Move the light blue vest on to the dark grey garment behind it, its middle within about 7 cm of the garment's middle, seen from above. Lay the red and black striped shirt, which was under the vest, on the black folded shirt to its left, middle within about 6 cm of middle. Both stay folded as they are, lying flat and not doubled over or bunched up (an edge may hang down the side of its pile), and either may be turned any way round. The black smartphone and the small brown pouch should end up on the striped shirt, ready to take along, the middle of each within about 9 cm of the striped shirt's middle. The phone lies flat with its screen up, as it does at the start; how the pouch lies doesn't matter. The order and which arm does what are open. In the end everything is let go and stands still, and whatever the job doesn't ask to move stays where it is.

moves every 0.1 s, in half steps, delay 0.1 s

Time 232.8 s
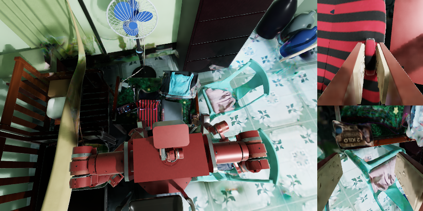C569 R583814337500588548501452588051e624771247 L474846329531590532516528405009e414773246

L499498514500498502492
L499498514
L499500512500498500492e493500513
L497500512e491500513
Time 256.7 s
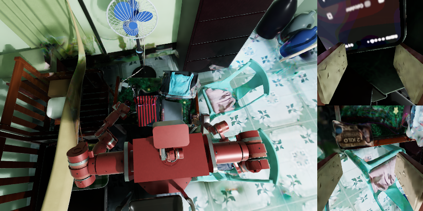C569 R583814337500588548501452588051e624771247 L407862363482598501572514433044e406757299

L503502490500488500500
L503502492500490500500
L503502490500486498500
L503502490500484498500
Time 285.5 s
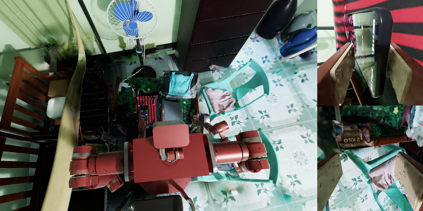C569 R583814337500588548501452588051e624771247 L464843345501547588505588453028e416772241

L500512498
L501504492
L499502484
L499502488
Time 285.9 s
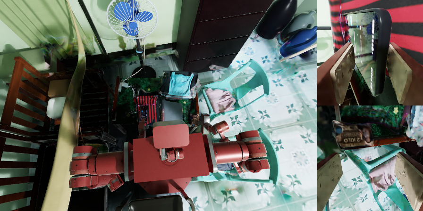C569 R583814337500588548501452588051e624771247 L464844344501547588505588453028e416772241

L499502488
L499500486
L501500486
L501500490
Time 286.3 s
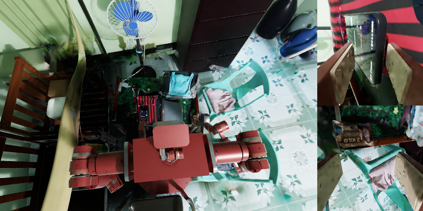C569 R583814337500588548501452588051e624771247 L464844341501547588505588453028e416772239

L501500490
L499500490
L499500490
L501500490
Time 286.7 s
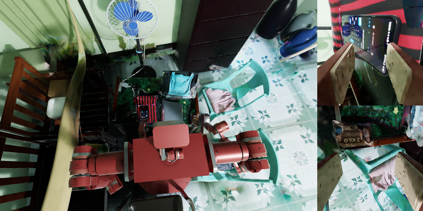C569 R583814337500588548501452588051e624771247 L464844340501547588505588453028e415772238

L501500492
L498500494
L499492488
L499482484
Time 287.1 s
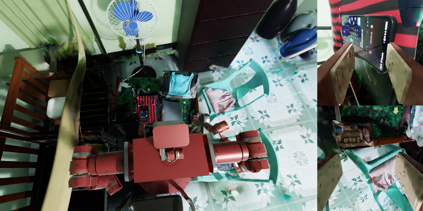C569 R583814337500588548501452588051e624771247 L464843338501547588505588453028e415772237

L499490488e489498491
L498500496
hold
hold
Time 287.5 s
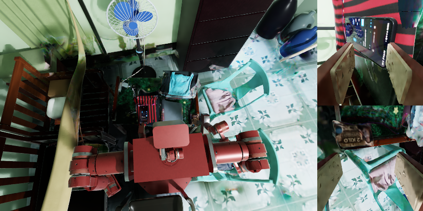C569 R583814337500588548501452588051e624771247 L464841336501547588505588453028e413771235

hold
L496496498500502502500e492500497
L486484499502504502500e476498494
L472470496504504504500e455496488
L461458491502508506500e435492483
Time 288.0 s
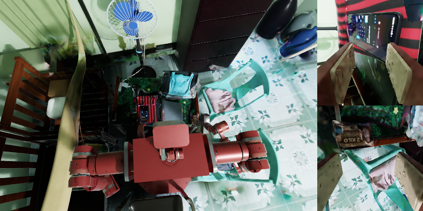C569 R583814337500588548501452588051e624771247 L461838336502545589502589455028e408771233

L457446482502512506500e422486478
L460440475500514506500e413480479
L465438467498514506500e411474481
L471438462498516504500e415470481
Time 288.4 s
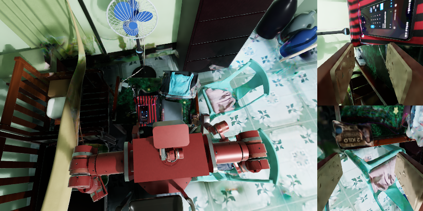C569 R583814337500588548501452588051e624771247 L454827332508545589494589455028e394768230

L477440460498516504500e421466482
L483448462496516502500e433468486
L490462469496512500500e449474490
L494478479496508502500e470484496
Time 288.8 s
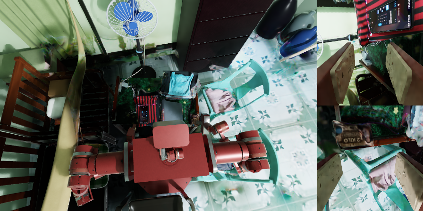C569 R583814337500588548501452588051e624771247 L450814324518547586487588454028e379761227

L497492492e490494499
hold
hold
hold
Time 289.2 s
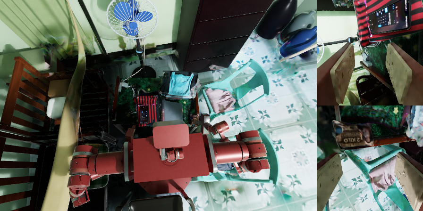C569 R583814337500588548501452588051e624771247 L449812323519549585485587454028e376760226

hold
R500510504e498500502
R497540510498508500500e494502502
R495576512498514502500e488504501
R491604509500516502500e484504497
R490620501502514500500e482504497
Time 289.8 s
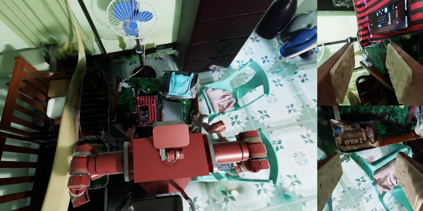C569 R583829339504588547510453588051e622771247 L449813323519549585485587453028e376760226

R487622491502510498500e482504499
R487612483500506498500e482504501
R488588481e484504501
R491552485500502500500e490502499
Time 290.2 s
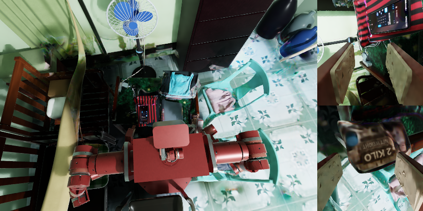C569 R580852336507588547514453587051e619772247 L449813323519549585485587453028e376760226

R497518494e496502500
hold
hold
hold
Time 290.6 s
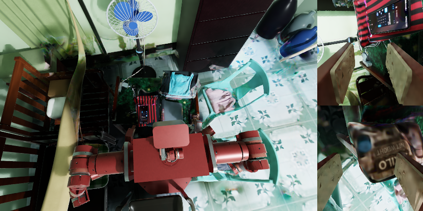C569 R580854335507588547515452587051e617772248 L449813323519549585485587453028e376760226

hold
R500510506497500492500
R499516510491500483500
R495512510493500487500
R497512510493500489500
R499514510491500487500
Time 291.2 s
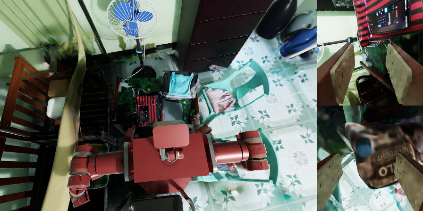C569 R580858337516589542511456589051e611774252 L449813323519549585485587453028e376760226

R497510512493500487500
R497506508497500492500
R498506504
R500508502
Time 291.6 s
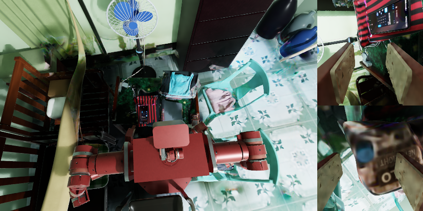C569 R579859338522590539508459591051e607775256 L449813323519549585485587453028e376760226

R502508502
R502508504
R500504502500500500460
R500500500500500500460
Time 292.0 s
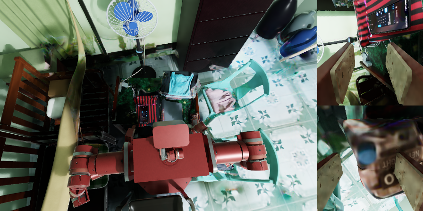C569 R580861338522590539508459591039e607775257 L449813323519549585485587453028e376760226

R500500500500500500474
R500500500500500500485
R500500500500500500488
R500500500500500500488
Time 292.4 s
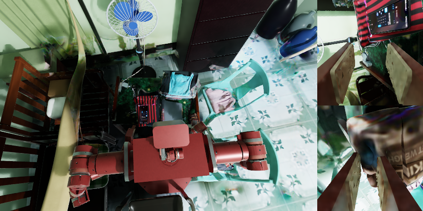C569 R580861339522590539508459591014e607775257 L449813323519549585485587453028e376760226

R500500500500500500488
R500490500
R500480500
R500478500
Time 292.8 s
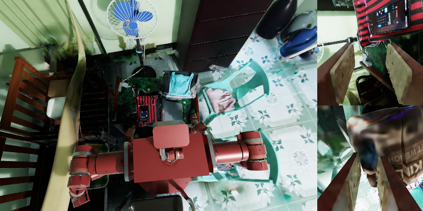C569 R579859339522589539508458590014e607775257 L449813323519549585485587453028e376760226

R500478500
R500486500
hold
hold
